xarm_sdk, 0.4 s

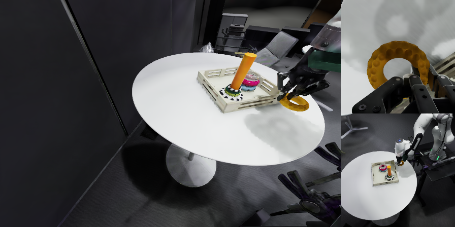R 476 -30 80, 1 2 -100, 76 65 2, 18. Camera 344 496 350, 62 -30 -72, -42 -91 1
arm.set_servo_cartesian([476.3, -30.2, 80.0, 178.8, -0.2, 130.5])
arm.set_gripper_position(178)

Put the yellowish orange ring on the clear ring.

arm.set_servo_cartesian([541.9, -41.8, 123.9, 180.1, -0.2, 129.5])
arm.set_gripper_position(0)
